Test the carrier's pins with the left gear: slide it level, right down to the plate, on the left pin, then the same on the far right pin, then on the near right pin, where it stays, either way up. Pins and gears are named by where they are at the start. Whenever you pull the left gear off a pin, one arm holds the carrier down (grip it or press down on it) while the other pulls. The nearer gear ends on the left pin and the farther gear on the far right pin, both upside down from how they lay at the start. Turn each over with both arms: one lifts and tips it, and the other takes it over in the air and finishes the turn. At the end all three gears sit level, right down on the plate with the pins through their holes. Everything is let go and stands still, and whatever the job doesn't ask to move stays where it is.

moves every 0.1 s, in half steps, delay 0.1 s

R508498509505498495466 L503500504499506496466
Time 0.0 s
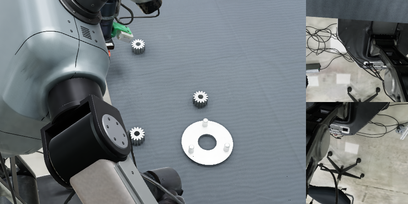C554 R476747340453588497538517409085 L463742459481597482533489406085

R513494516511496492466 L506498509496512490466
R518492523512494490479 L508498513496514489479
R518492523512494488500 L505498515496514490500
R514494520510494490500 L504498510497512492500
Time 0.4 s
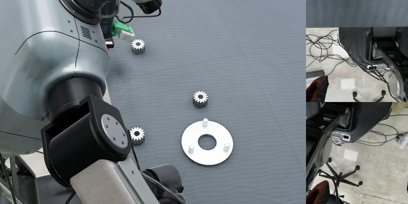C554 R480746343459591501542520411058 L465743461485597482523485404059

R512492520511494492500 L504498511496510490500
R516492522512494490500 L506498513496514489500
R518492525514494489500 L505498515498514490500
R516492524514494489500 L507498515496514490500
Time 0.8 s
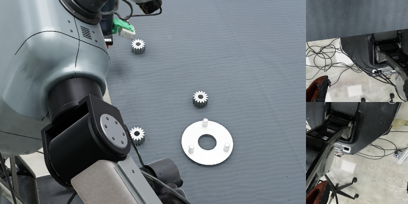C554 R483745347466594507547523415058 L466743463490598481513482402059

R511494518511496492500 L504498510497510492500
R509492519511496492500 L504498513499508492500
R514492522512494490500 L506500513496512490500
R516492524514494489500 L507500515496514489500
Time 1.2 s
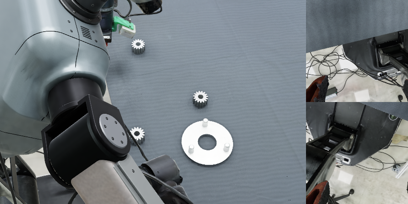C554 R487744351472595513552526419058 L467742464494597478503478402059

R514492524514494489500 L507500519498514488500
R509492519511496492500 L504500513499510492500
R511492518511496492500 L504500513499508492500
R514494522512494490500 L506500513496512490500
